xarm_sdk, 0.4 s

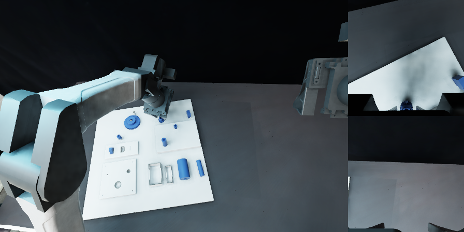R 342 -253 233, 74 -1 -67, -1 -100 0, 73. L 442 133 34, 40 -10 -91, -26 -97 -1, 31. Camera 90 9 561, 56 12 -82, 7 -99 -9
right.set_servo_cartesian([341.6, -253.4, 233.0, 179.6, -47.8, -0.2])
right.set_gripper_position(841)
left.set_servo_cartesian([441.6, 132.6, 33.5, -179.7, -24.3, -15.0])
left.set_gripper_position(361)

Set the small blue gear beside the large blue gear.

right.set_servo_cartesian([341.5, -253.4, 232.8, 179.6, -47.6, -0.3])
left.set_servo_cartesian([442.5, 132.3, 31.9, -179.9, -24.0, -14.8])
